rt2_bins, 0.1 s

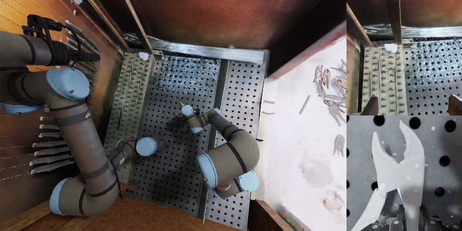R 294 125 52, -2 -1 -100, -98 -19 2, 21. L 370 546 718, 48 0 -88, 2 -100 1, 87. Camera 186 61 1165, 7 17 -98, 27 -95 -14

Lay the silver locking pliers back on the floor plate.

0 128 128 126 128 128 128 255 128 128 128 128 128 128 0
